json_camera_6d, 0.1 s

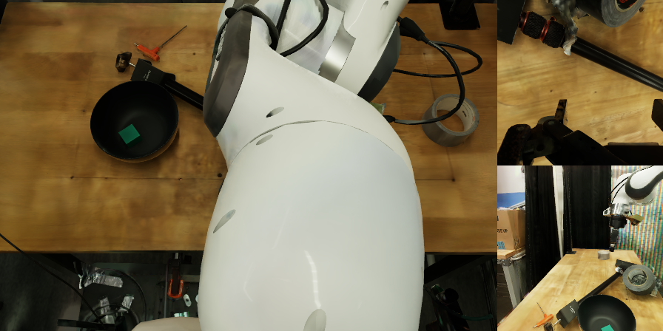R 73 -111 758, -18 29 94, -98 -17 -13, 80. Camera 817, 0 -41 -91
{"arm": {"position": [0.073, -0.111, 0.758], "rotation": [-0.122, 0.943, -0.311, -0.976, -0.171, -0.135], "gripper": 0.080}}

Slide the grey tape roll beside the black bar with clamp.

{"arm": {"position": [0.088, -0.113, 0.759], "rotation": [-0.119, 0.941, -0.317, -0.978, -0.166, -0.126], "gripper": 0.041}}
